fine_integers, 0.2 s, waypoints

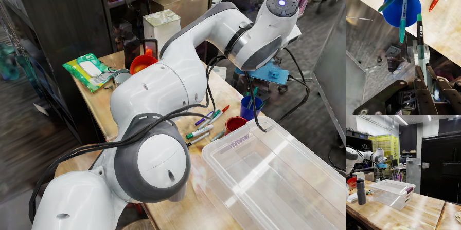R 785 429 243, 39 33 -86, -59 81 5, 11. Camera 159 -11 772, 38 57 -73, 83 -55 0
78522,42898,24311,-7975,25102,2794,1127

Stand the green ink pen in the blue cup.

79995,42368,20905,-8689,24392,2516,0
